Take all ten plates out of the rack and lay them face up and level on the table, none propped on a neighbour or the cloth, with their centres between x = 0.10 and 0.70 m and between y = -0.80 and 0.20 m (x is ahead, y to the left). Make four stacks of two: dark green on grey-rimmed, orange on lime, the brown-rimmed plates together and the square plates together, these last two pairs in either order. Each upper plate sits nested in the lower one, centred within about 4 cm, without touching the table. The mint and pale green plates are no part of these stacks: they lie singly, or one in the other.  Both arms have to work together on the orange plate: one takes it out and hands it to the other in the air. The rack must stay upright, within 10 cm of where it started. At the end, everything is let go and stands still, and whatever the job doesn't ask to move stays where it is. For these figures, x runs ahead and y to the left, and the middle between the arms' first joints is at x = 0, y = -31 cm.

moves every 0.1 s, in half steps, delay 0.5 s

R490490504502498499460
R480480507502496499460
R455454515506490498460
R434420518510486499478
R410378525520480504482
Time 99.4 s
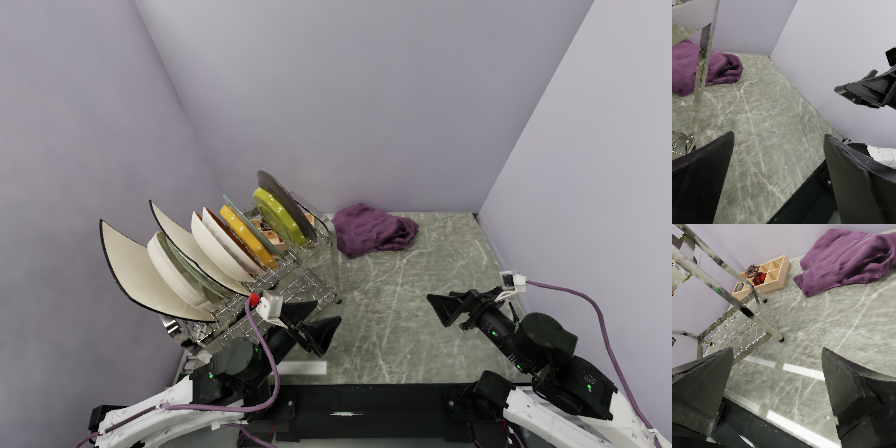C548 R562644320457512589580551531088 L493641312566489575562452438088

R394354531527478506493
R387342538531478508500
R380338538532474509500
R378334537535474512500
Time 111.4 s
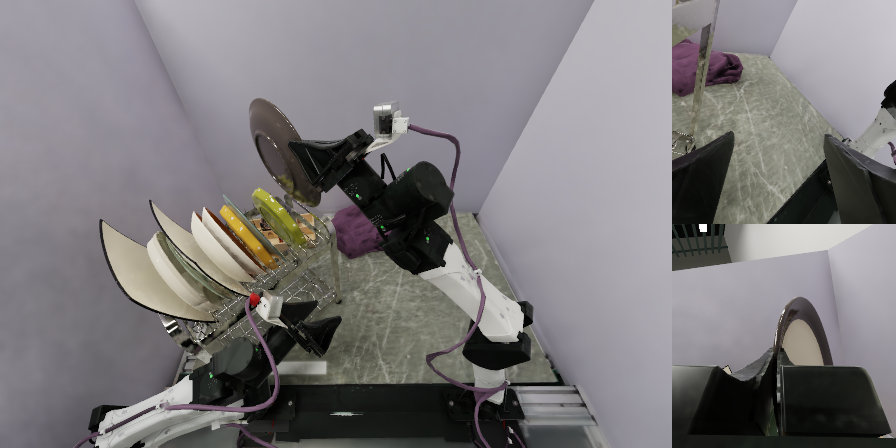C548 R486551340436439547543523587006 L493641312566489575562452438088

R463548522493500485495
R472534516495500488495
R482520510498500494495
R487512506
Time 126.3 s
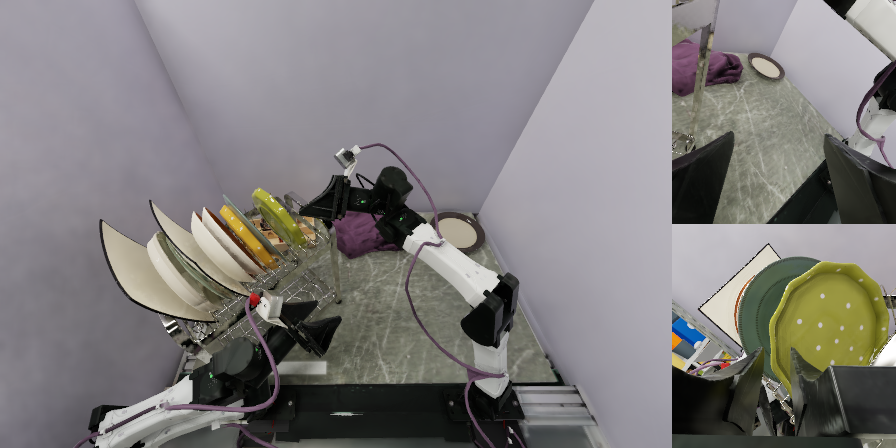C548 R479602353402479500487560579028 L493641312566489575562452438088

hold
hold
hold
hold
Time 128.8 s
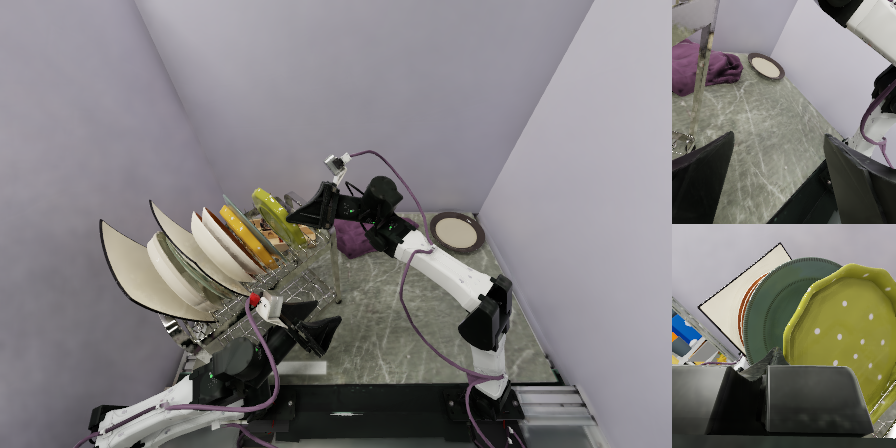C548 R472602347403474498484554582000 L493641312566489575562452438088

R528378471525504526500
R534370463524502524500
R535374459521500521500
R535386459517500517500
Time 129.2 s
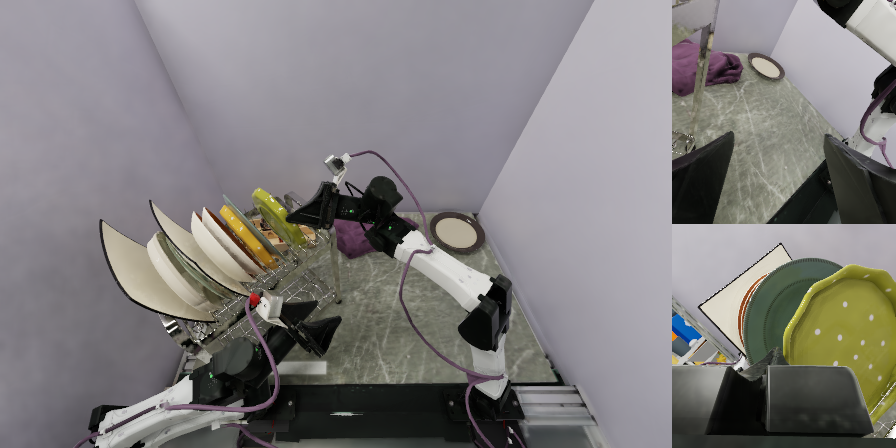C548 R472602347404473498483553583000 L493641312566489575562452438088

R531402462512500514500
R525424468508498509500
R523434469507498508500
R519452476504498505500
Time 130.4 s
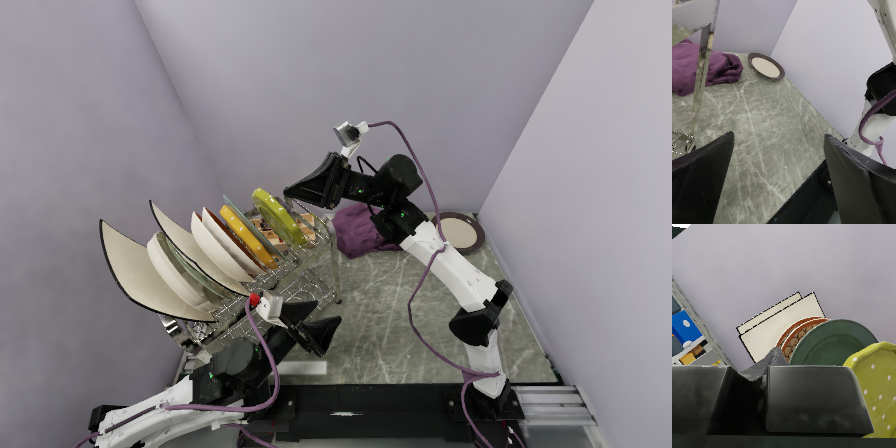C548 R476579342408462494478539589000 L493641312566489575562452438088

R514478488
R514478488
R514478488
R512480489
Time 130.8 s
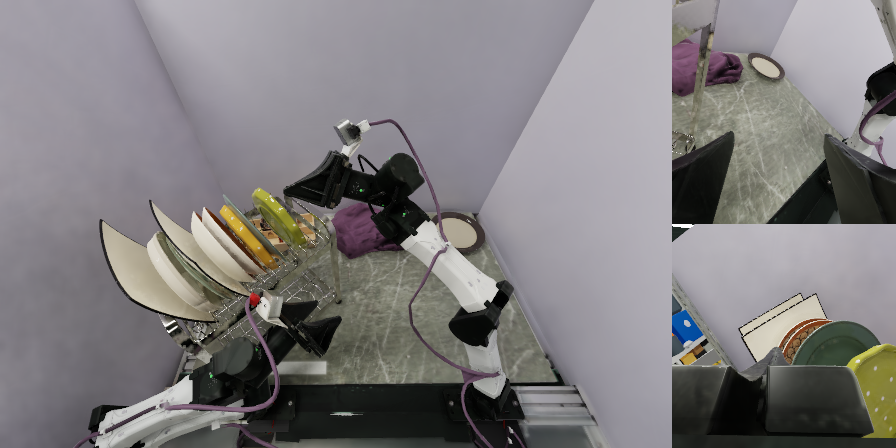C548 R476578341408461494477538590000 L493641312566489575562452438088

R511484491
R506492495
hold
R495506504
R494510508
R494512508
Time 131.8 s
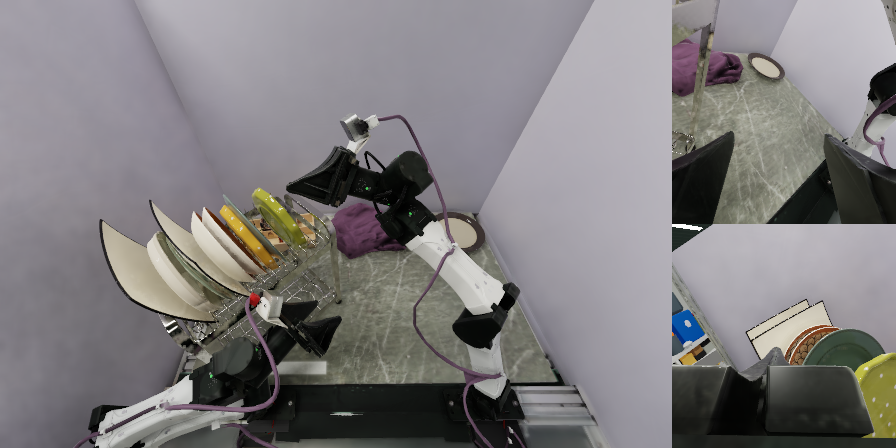C548 R479573338409459493477535591000 L493641312566489575562452438088

R492512507
R492512507
R492510507
R494508505
R494508505
R498518513496498495528
R500528521493498492528
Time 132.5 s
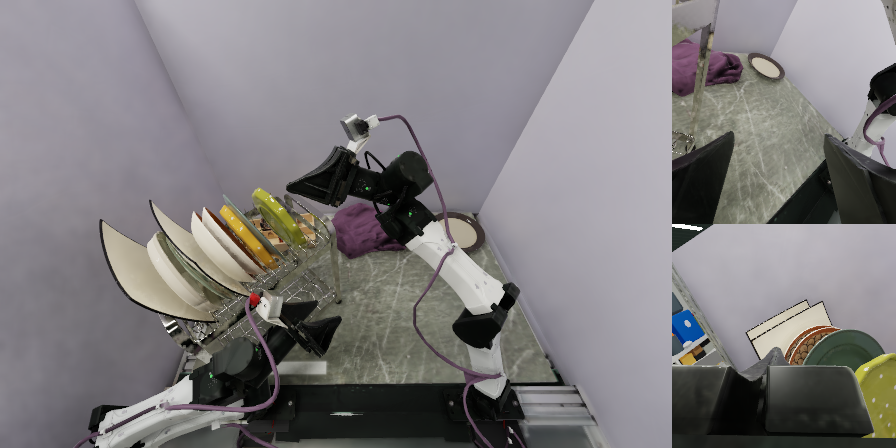C548 R479574339409459493477535591000 L493641312566489575562452438088

R507556539487498485524
R518576554483498480500
R531596566479496476500
R550590560477496477500
R545560527485494486500
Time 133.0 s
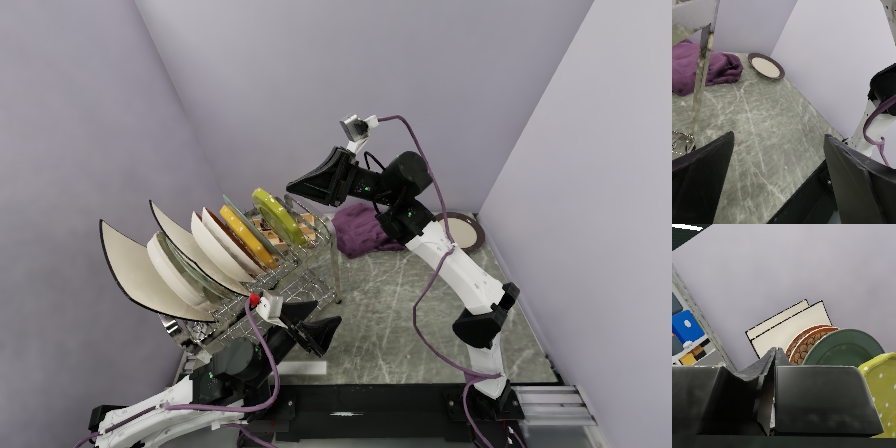C548 R478574339409459493477536590026 L493641312566489575562452438088

R531534496492492494500
R516498470501490502500
R502476453508490506500
R506460452509490508500
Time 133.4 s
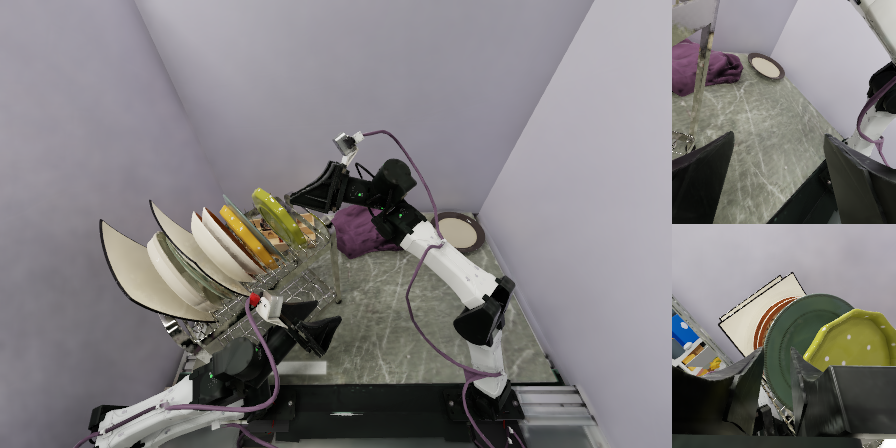C548 R477595353404473501486552584028 L493641312566489575562452438088

R509456455509492508500
R517458464509494508500
R520458472508494506500
R522458473508494506500
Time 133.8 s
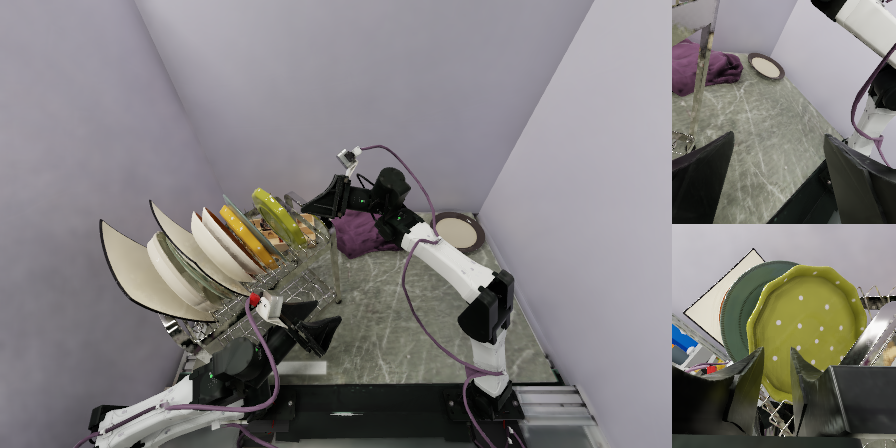C548 R479606358402479504490560579028 L493641312566489575562452438088

R522458473508494506500
R520460474508496506500
R517466480507496505500
R509482489
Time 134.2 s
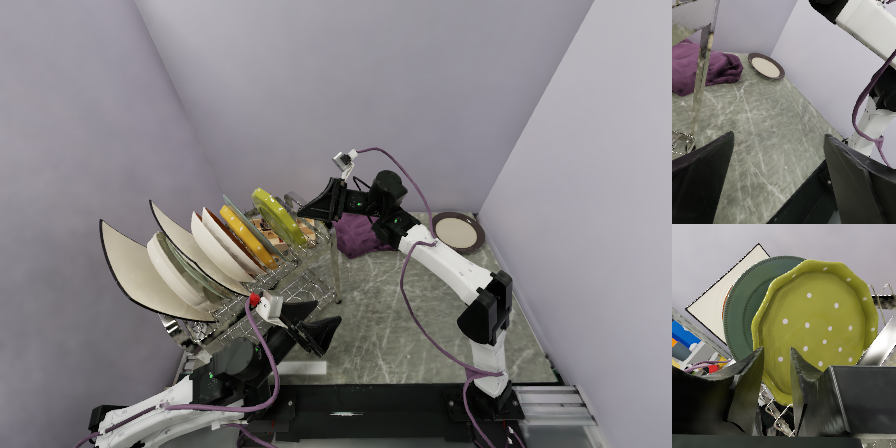C548 R477606355402478501488559580028 L493641312566489575562452438088

hold
R495514510
R494514511
R495514512
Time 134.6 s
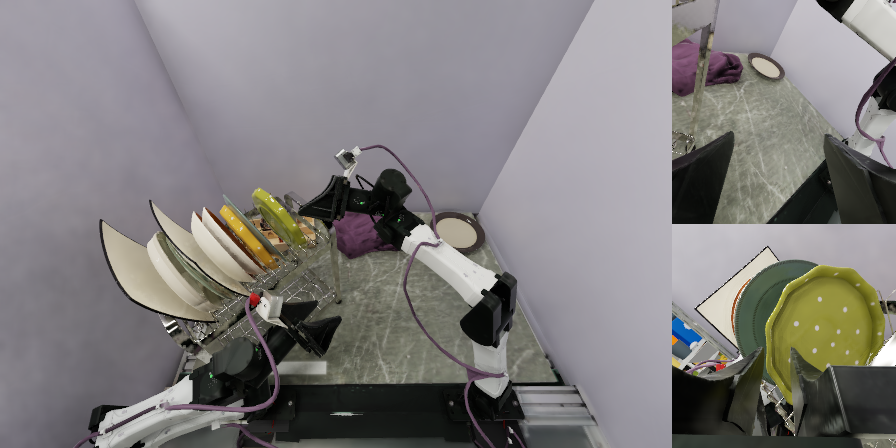C548 R479601352403475499485556582028 L493641312566489575562452438088

R494514511
R494514511
R494514508
R494514508
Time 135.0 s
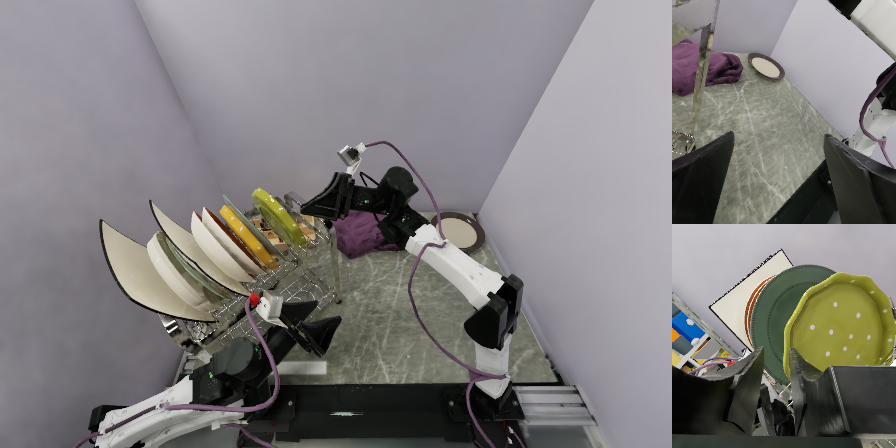C548 R480599350403475497483554582028 L493641312566489575562452438088

R494512508
R495508507
R498504504
hold
R502494499
R502494499
R502494499
R502496499
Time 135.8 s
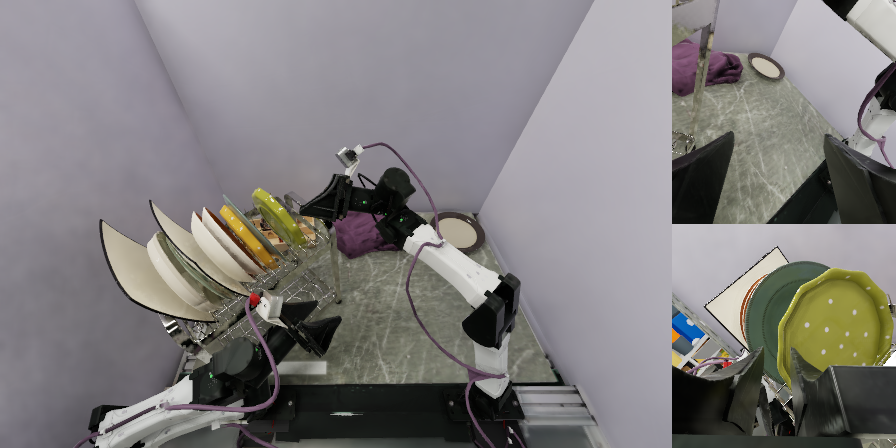C548 R479601352403476498484556581028 L493641312566489575562452438088

hold
hold
R495502497
R486506493
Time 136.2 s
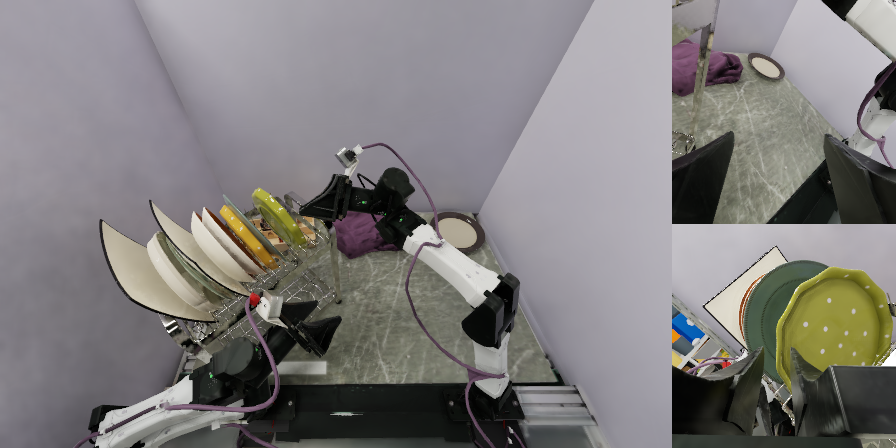C548 R479601352403476498484556581028 L493641312566489575562452438088

R475512490500502503500
R466518485
R457522481
R455530481
R457534490
R458538494
R467534499500504500495
R476528503500504500495
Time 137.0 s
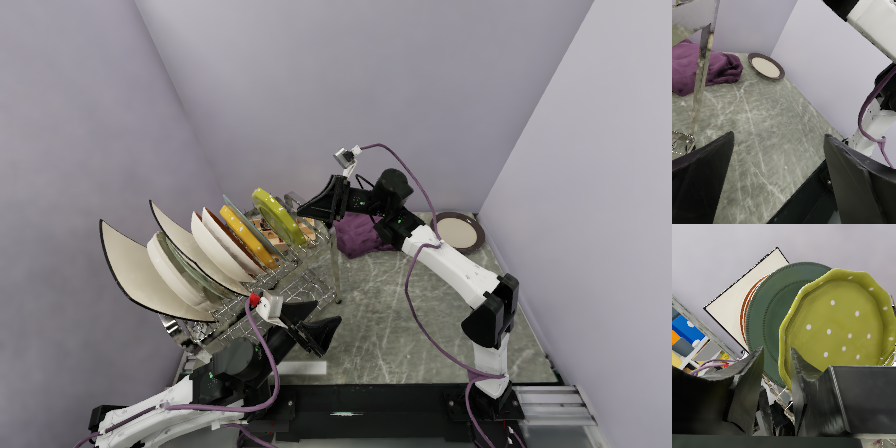C548 R477601349403475498483556581028 L493641312566489575562452438088

R484522503
R488520505
R489520502
R489520502
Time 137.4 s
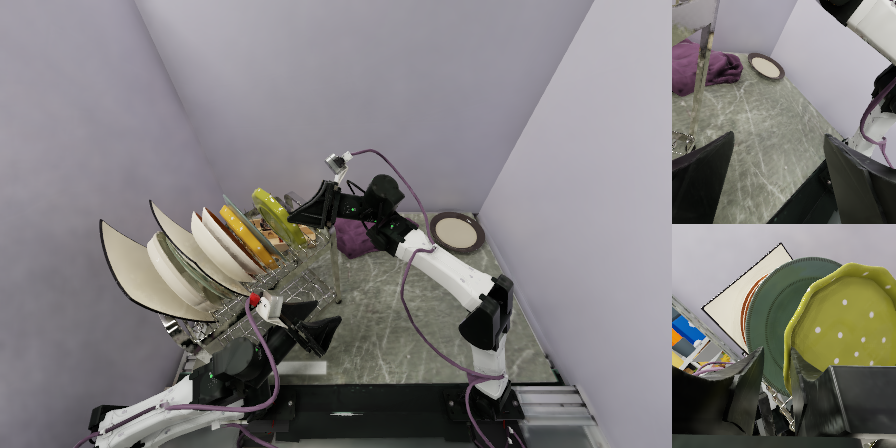C548 R472603347403475498483556581027 L493641312566489575562452438088

R490518501502502499486
R492512499502500499486
R494506500502500499490
hold
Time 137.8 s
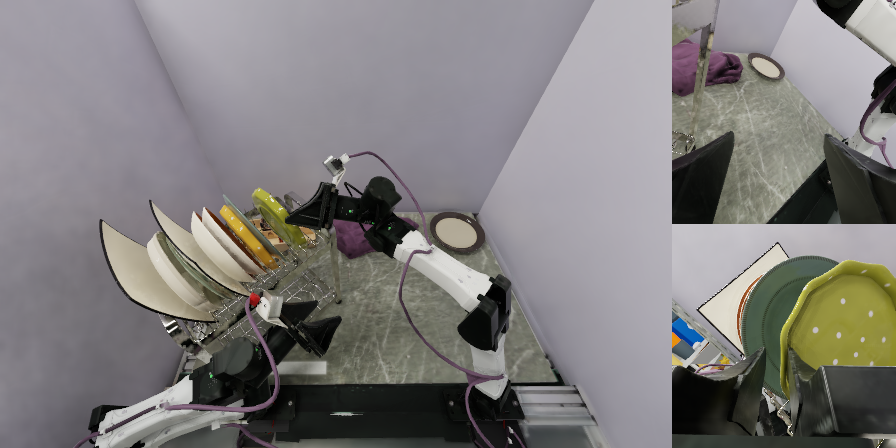C548 R472603347403474499484557581024 L493641312566489575562452438088

hold
hold
R502498499500500500491
R500498497500500500491
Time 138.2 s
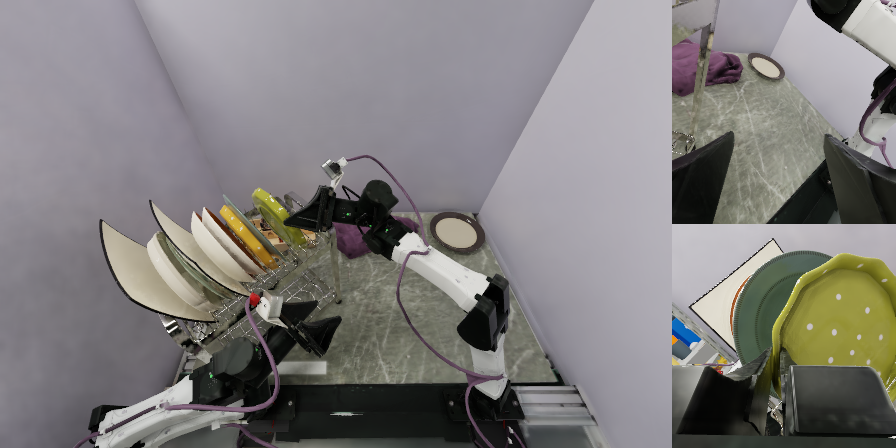C548 R470605347403475500485556581010 L493641312566489575562452438088

R500500500500500500491
hold
hold
hold
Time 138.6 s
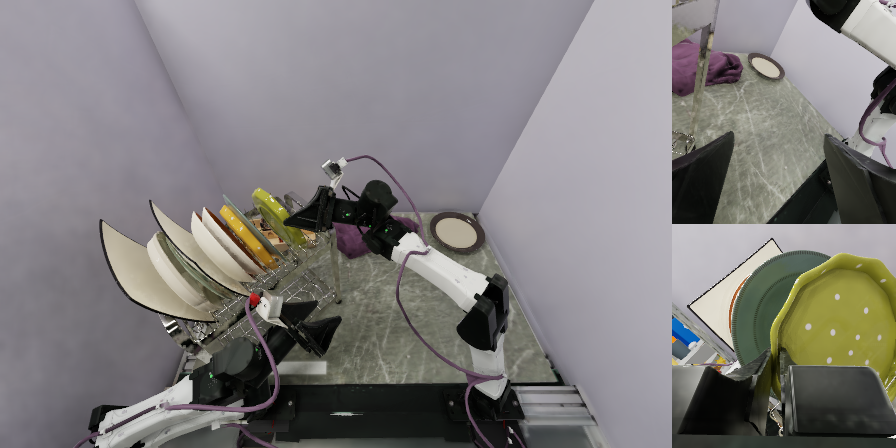C548 R470606348403475499485556582009 L493641312566489575562452438088

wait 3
R508460491508500509492
R517420480519502518492
R523388472523502523492
R529362464526502527494
R534348460529502530495
R541338456530504532495
R548340455529504530495
R550350459525504526495
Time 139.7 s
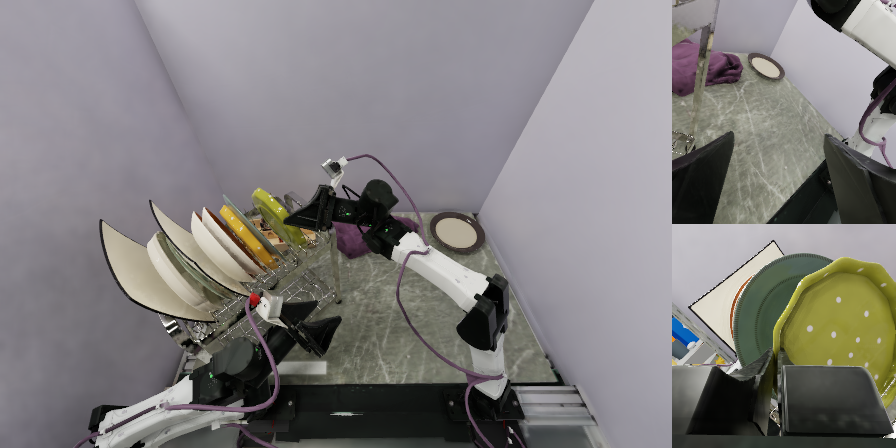C548 R470604348403475500485556582006 L493641312566489575562452438088

R545374466521504524495
R539396469517504520495
R531422475514504517495
R527434479513504515495
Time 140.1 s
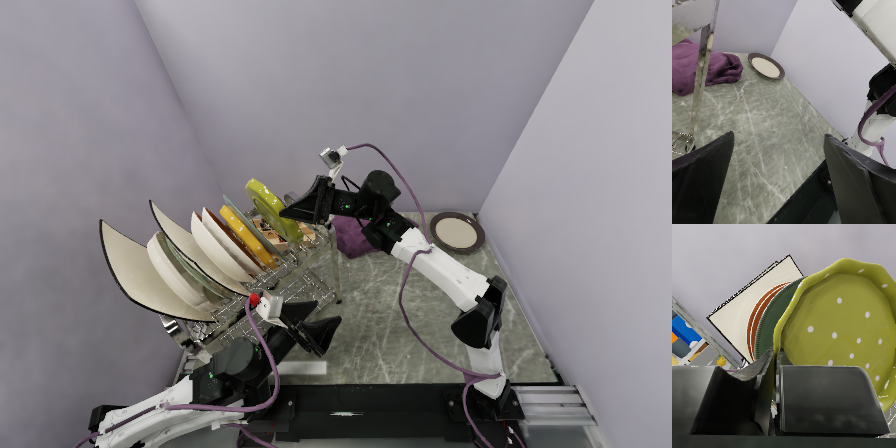C548 R471592344405470497481550584006 L493641312566489575562452438088

R527438482514504517495
R531436481516506518495
R534430478517506520495
R536424477518506521495
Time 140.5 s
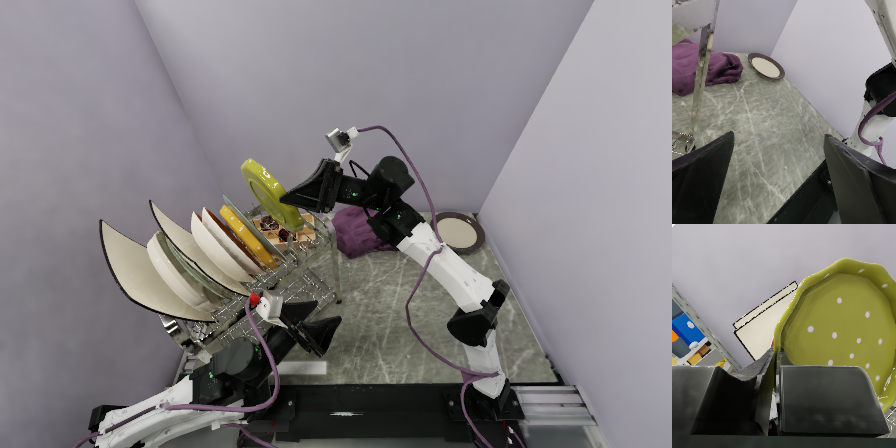C548 R473583342406467495479547586005 L493641312566489575562452438088

R536426477518506521495
R536428477517504520495
R531440478516502518495
R527452479512502514495
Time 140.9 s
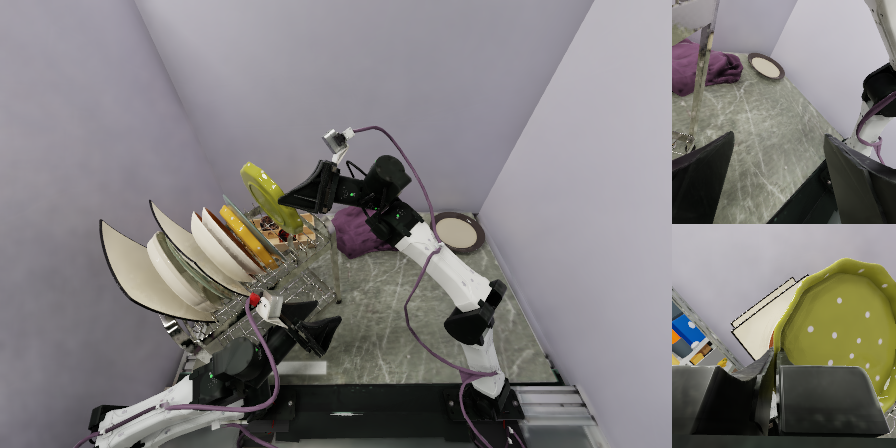C548 R472585342405469496480549585005 L493641312566489575562452438088

R521464484508502509495
R515478490
R504496499
R494512508
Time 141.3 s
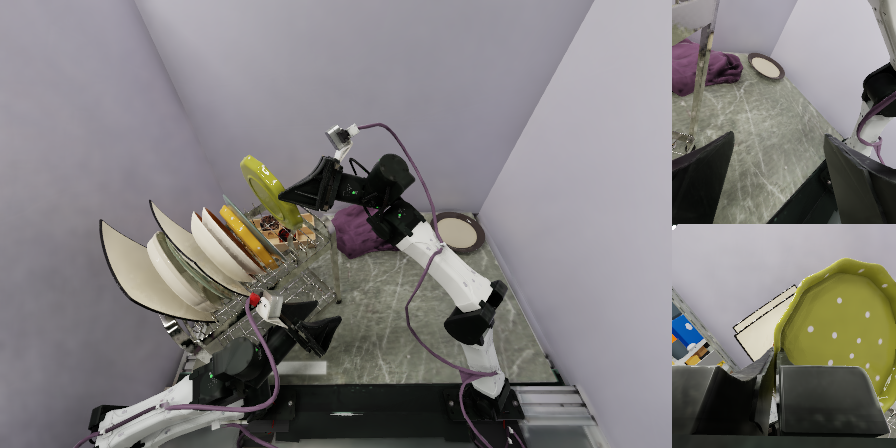C548 R473580342407464496479544587005 L493641312566489575562452438088

R488522513495500494495
R486524515493500492495
R486524515493500492495
R486524515495500494495
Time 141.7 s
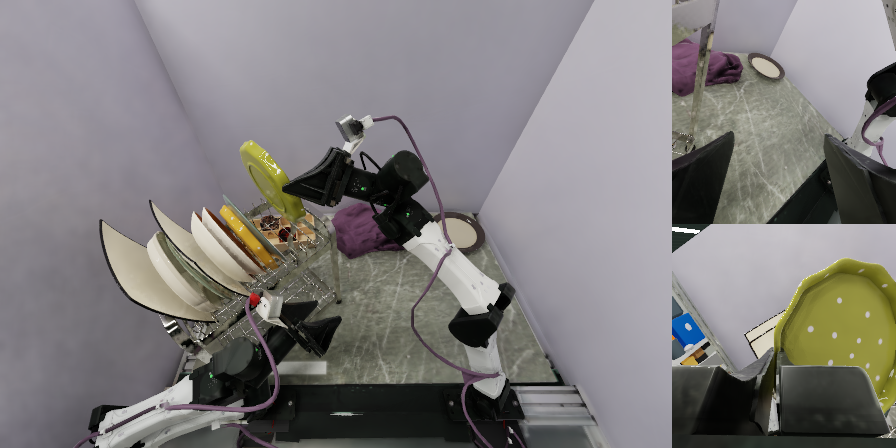C548 R477572338409459494477537590005 L493641312566489575562452438088

R488520513495500494495
R489518512
R489516512
R491516511
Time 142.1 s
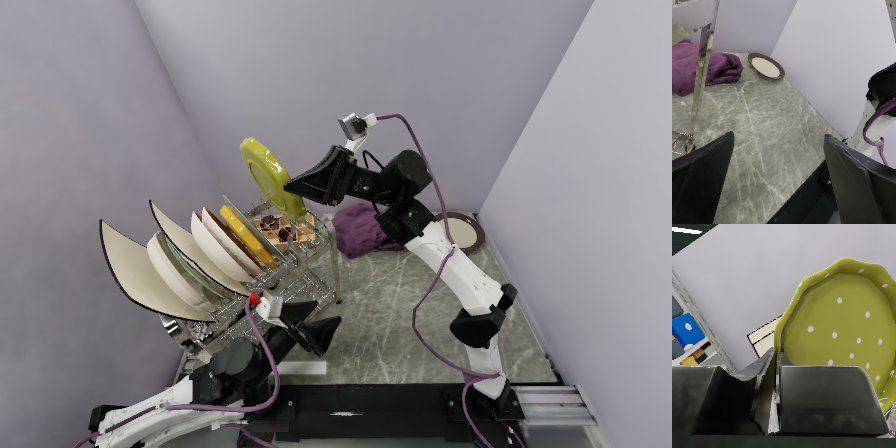C548 R478572338409459494477537590005 L493641312566489575562452438088

R492512509
R497508505
hold
R503496497
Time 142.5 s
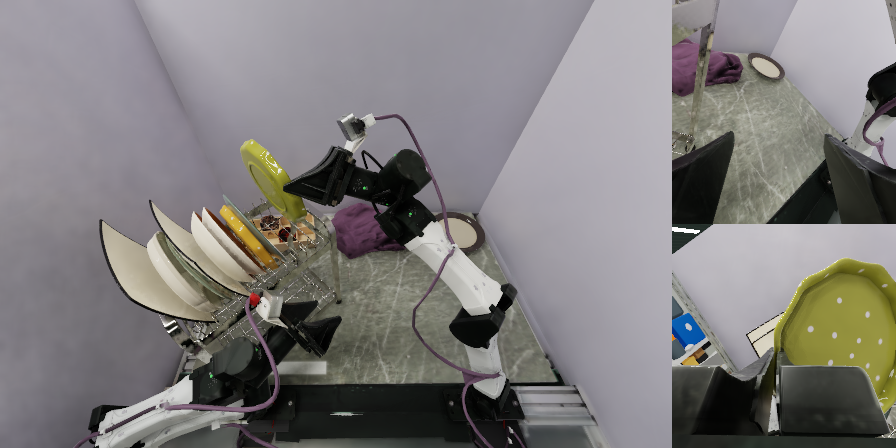C548 R477573338409460495478539589005 L493641312566489575562452438088

R503496497
R503496497
R508488488502506499495 L501516502497500503460
R514480480500512497495 L503532503495498507460
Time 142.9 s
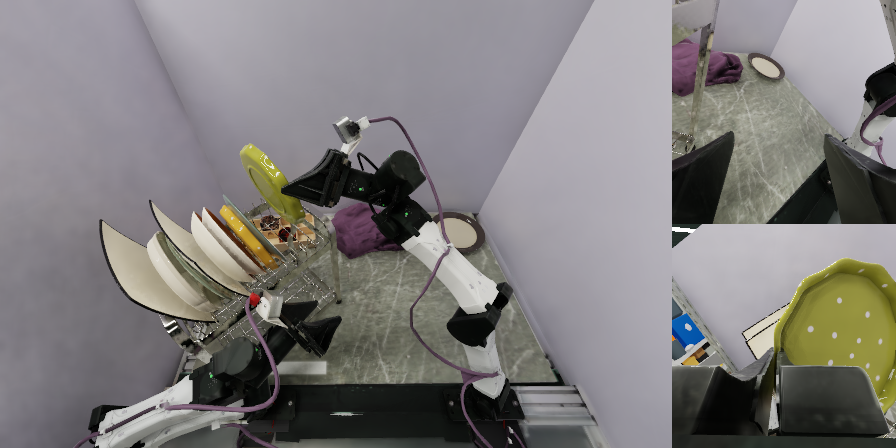C548 R476576340408461495479541589005 L493641312566489575562452438088

R531468460501528489495 L502568506489496515468
R551452434498540483495 L504600507484494522494
R579444405502552477496 L498628510480492528500
R602440392505560475496 L492638509478490532500
R611472408502566466496 L484640506478488532500
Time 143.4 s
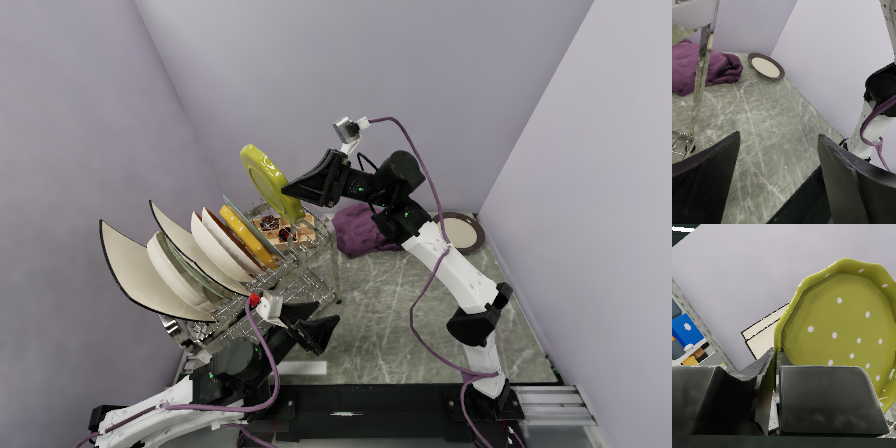C548 R475576340408462497480540589005 L493642312566490575562452438049

R606514436497568457496 L478640506478486532500
R587574472488568447496 L471634504479486531500
R571620494480566438496 L470628502481486530500
R562660507475562429496 L472604501484488524500
